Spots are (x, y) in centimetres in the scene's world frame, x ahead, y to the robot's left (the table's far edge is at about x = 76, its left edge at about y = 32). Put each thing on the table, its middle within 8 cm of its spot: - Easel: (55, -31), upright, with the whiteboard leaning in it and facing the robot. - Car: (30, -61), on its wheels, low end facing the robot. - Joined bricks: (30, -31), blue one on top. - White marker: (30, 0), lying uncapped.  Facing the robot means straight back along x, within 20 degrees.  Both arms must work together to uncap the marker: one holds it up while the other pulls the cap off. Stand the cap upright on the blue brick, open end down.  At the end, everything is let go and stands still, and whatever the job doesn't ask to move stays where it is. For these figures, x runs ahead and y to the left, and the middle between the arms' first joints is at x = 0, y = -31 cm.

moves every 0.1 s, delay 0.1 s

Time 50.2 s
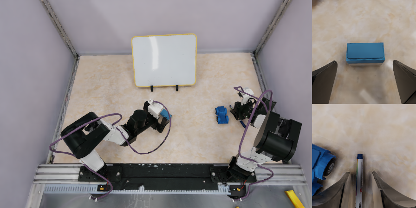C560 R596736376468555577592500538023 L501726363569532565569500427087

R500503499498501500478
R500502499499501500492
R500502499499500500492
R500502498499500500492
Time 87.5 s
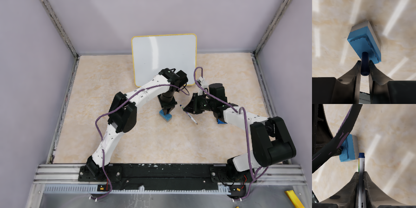C560 R528719370428552546569558543009 L505725367487599507594510533010

L499502501
L499502501
L499502502
L499502502
L499502501
L499501501
L499502501
L499501502
L499501501501500501527
L499501501501500500527
L500501500500500500524
L502497498
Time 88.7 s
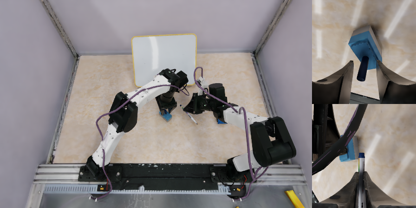C560 R528719370428552546569558543009 L504727368484598509594512533035

L503494497
L503494497
L503494497
L502488497
L502481497
L499467497501501498500
L495456495502501498500
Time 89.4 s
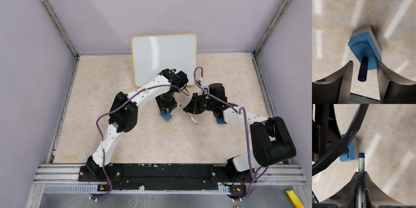C560 R528719370428552546569558543009 L505725368485598509594511533036

R494498503501499499492 L485451490503503499500
R488496505502498498492 L476448486505504499500
R477492511503496497492 L469445485508506499500
R467487517505494496492 L464447484510508500500
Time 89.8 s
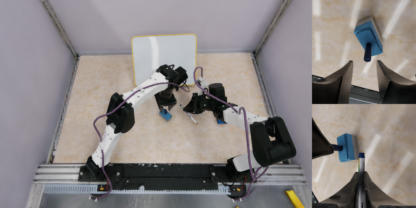C560 R527718370428552546570557544009 L502714366488598512595508531036

R460485521506493495492 L462455486512509500500
R460486520506493495492 L460464487513510501500
R460489519506494494492 L460471489514510501500
R461491517506494493492 L461472492516510500500
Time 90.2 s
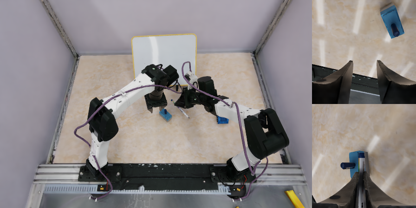C560 R514713377426551544567553552009 L489702358488597521597507524036

R460492517506493492492 L461474494518510499500
R460492516507493492492 L460477495518510499500
R459493516507493492492 L459479495519510499500
R459495513507493492492 L460480497519510499500
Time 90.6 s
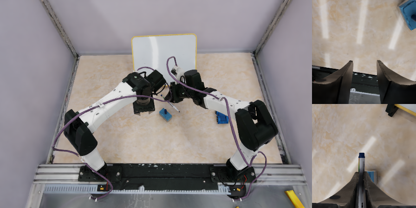C560 R502710381425552542565547559009 L478697353491594532599504516036

R458497512507492492492 L460482497519510499500
R458498511507492492492 L461482497518510499500
R457500509507492492492 L460484496518511499500
R457501507507492492492 L461485495518511500500
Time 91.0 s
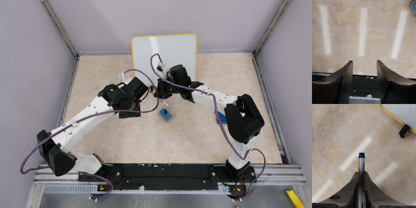C560 R487708386424553539562539568009 L464692347498588547600499506036

R456503503508492492492 L460488495518511500500
R456505502508492492492 L461490495518511500500
R456507499508492493492 L461494494518511501500
R456509498508492493492 L464497493518512501500
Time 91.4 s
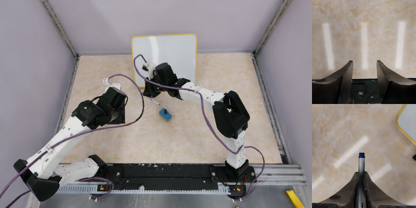C560 R473708387423554535557532576009 L449690343503580560600498498036

R456511495508493493492 L468503492517514501500
R456513493508493493492 L471508493516515500500
R457515490509493494492 L480508497514514500500
R459516489509493494492 L489505500512514500500
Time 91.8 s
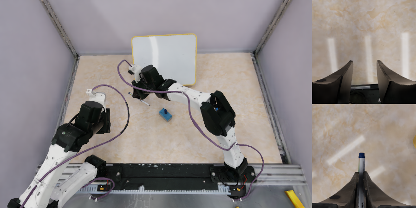C560 R459711385423555533552525582009 L435694337505571571600499494036

R460518487509493494492 L502499506509514500500
R460518488509494495492 L508496509506512499500
R460518487509494496492 L510493510506509499500
R460518486509494496492 L509493510506507498500
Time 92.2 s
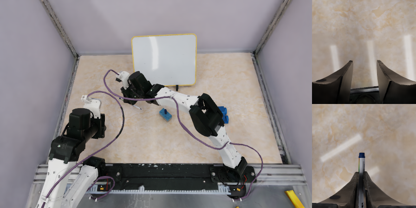C560 R447718381423556531547518586009 L433695336510569572599501486036

R459518486509494496492 L507493510505504498500
R458516486509494496492 L506493510505504498500
R460517486509493496492 L505494509505502498500
R462518485508493495492 L503496507503501499500
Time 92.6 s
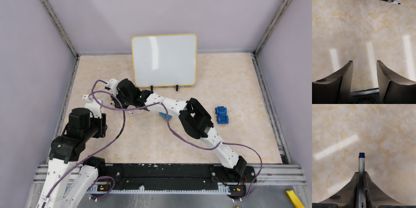C560 R434723377422555529541511590009 L435694337513566574598500482036

R467520486508494495492 L502498504
R471522487507495495492
R477523488506496495492
R481522490505497495492
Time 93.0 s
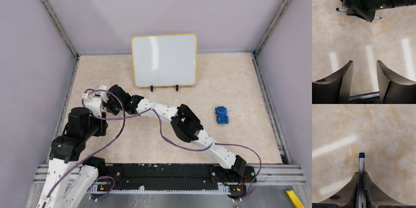C560 R425728374421555528537506593009 L435693338514565575598500482036

R488521493504498496492
R493519494504499497492
R497515496503499497492
R497512496503499498492
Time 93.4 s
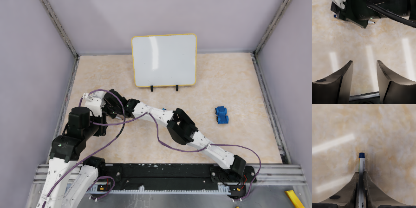C560 R422733372422556527535503594009 L435694339514565575598500482036

R496511496503499498492
R496510496
R496508496
R496506496
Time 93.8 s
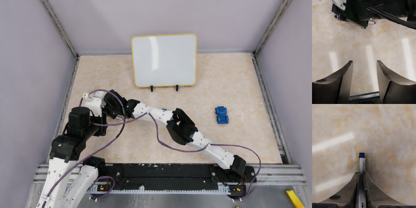C560 R422735372422557527535503594009 L435694339514565575598500482036

R495504496503499500528
R496504496503499500528
R496504496502499500525
R497505497
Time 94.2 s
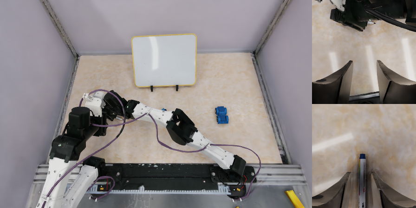C560 R421735372422556528534501594036 L435694339514565575598500482036

R500506498
R501505501
R501501502
R504496501
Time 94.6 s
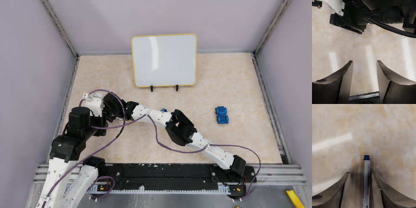C560 R421736371422556528534500594036 L435694338514565575598500482036

R506492500
R510484498
R515477496
R516476496
R515470497
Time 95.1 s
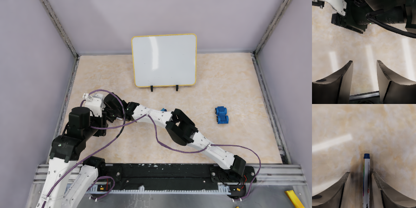C560 R423736370422556528533500594036 L435694338514566574598500482036

R512466498
R513463499
R511460499
R509458500
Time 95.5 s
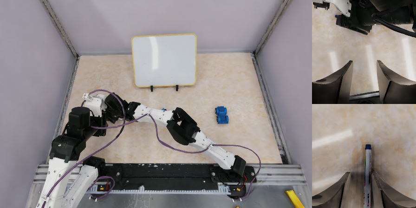C560 R425736368424559527533500594036 L435694338513565574598500482036

R508456502501501503500
R508456502501501503500
R508457502501501503500
R507460502501501503500
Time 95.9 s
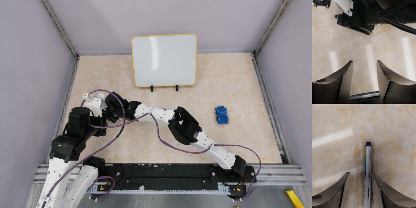C560 R426733368424559527533500594036 L435694338513565574598500482036

R507463502501501503500
R506465503501501503500
R506467503501501503500
R505466503501501503500
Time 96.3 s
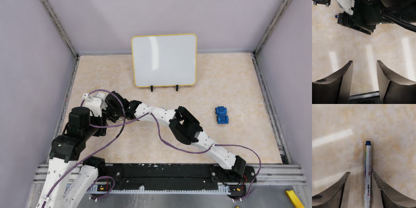C560 R427732368424559527533500594036 L435694338513565574598500482036

R505466503501501503500
R503466504501501504500
R502472504501501504500
R501484503
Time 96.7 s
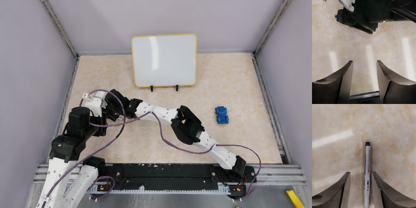C560 R427723368422556528533500594036 L435694338513565574598500482036

hold
R501511499
R501513499
R500512499
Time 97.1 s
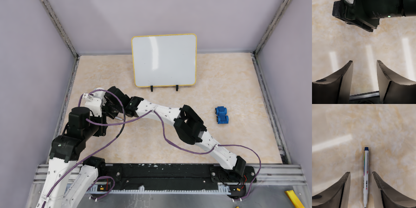C560 R427720368421555528533500594036 L435694338513565574598500482036

R500510499
R500510499
R500509500
R500509500
R500509500
R500509500
R500508500
R500506500
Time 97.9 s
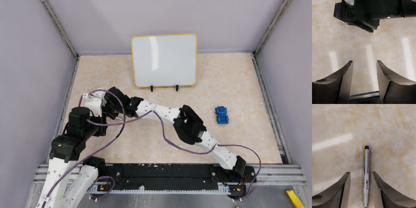C560 R427722368422556528534500594036 L435694338513565574598500482036

R500502501
hold
R499498501
R499498500
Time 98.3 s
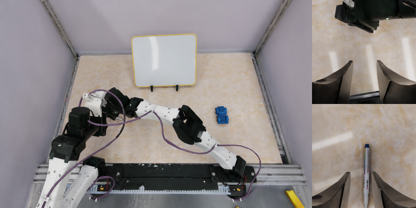C560 R428723368422557528534500594036 L435694338513565574598500482036

R499498500
R499498500
R499498500
R499498500
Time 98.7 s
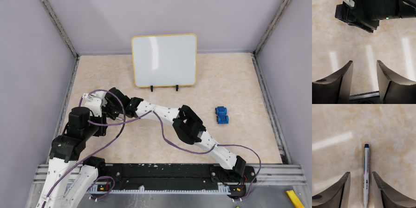C560 R428723368422557528534500594036 L435694338513565574598500482036

R499498500
R499498500
R499498500
R499498500
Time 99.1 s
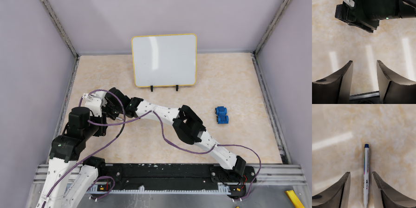C560 R428723368422557528534500594036 L435694338513565574598500482036

R499498500
R499498501
R499498501
R500498501
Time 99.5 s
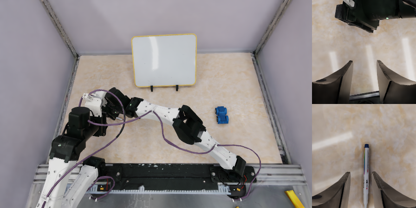C560 R428723368422557528534500594036 L435694338513565574598500482036

done
